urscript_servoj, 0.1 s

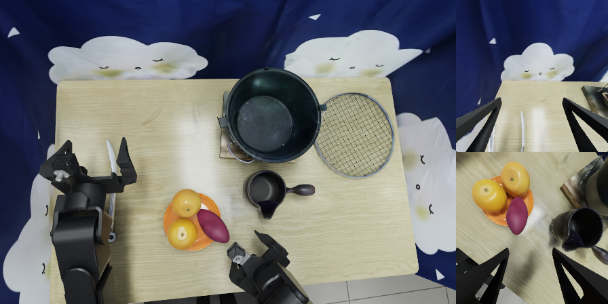R joints 22 11 28 -129 7 14 76, 196 -71 116, 42 20 -88, 66 -74 15, 72. L joints -2 -5 1 114 5 0 -43, 440 219 210, 93 -2 -36, -2 -100 0, 99. Camera 334 26 733, 14 -12 -98, -9 -99 10
servoj([0.3878, 0.1903, 0.4941, -2.2559, 0.1245, 0.2440, 1.3317]) # right
rq_move(71) # right
servoj([-0.0368, -0.0824, 0.0109, 1.9833, 0.0886, 0.0080, -0.7444]) # left
rq_move(2) # left

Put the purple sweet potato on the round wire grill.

servoj([0.3834, 0.1190, 0.4984, -2.2315, 0.1312, 0.2602, 1.3406]) # right
rq_move(60) # right
